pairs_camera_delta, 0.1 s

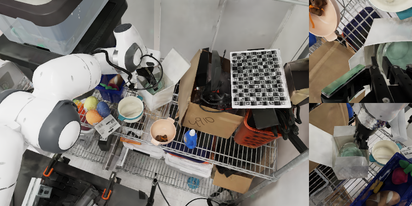R 0 -73 1106, 32 57 75, -46 -60 66, 15. Camera 1038, 1 -54 -84

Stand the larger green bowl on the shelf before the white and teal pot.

position x=+11 y=+14 z=+24 rotation rx=+0.6 ry=+0.0 rz=-0.3 grip=+1
